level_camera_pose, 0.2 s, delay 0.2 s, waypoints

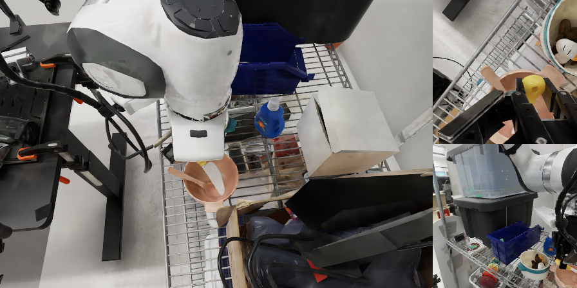R -47 499 242, -10 99 8, 67 1 75, 26. Camera 611, 0 89 45, 100 0 0
R488625310490599508567501575026

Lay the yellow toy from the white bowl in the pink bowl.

R488632311491599507567500575000
